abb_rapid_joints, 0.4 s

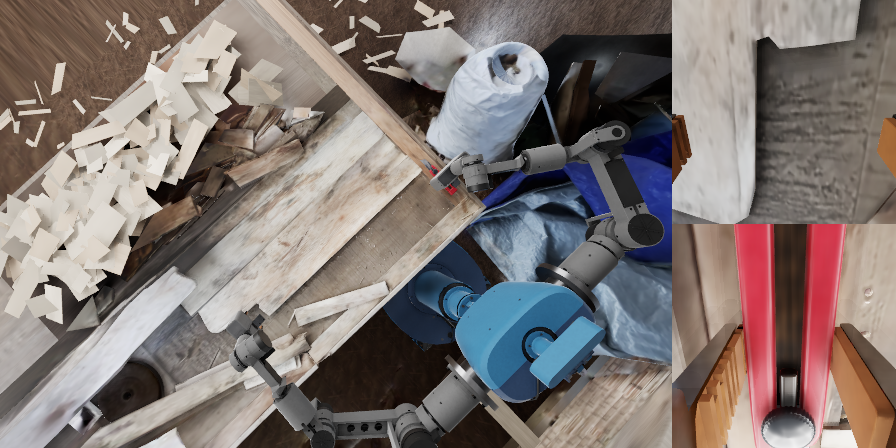R joints -9 63 -83 -98 -85 56, 416 -263 38, 1 0 -100, 0 100 0, 28. L joints -3 42 -52 -90 83 86, 514 584 105, 17 0 -99, -99 0 -17, 67. Camera 523 173 1306, 3 -3 -100, -69 -72 0
T_ROB_R: MoveAbsJ [-9.2,63.5,-82.5,-97.8,-84.6,56.3], vmax, fine, tool0;
T_ROB_R: g_MoveTo 28.4;
T_ROB_L: MoveAbsJ [-2.9,41.5,-52.5,-89.6,83.3,86.2], vmax, fine, tool0;
T_ROB_L: g_MoveTo 67.4;

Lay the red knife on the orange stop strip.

T_ROB_R: MoveAbsJ [-11.1,63.6,-82.2,-99.4,-83.5,56.4], vmax, fine, tool0;
T_ROB_R: g_MoveTo 14.5;
T_ROB_L: g_MoveTo 68.0;
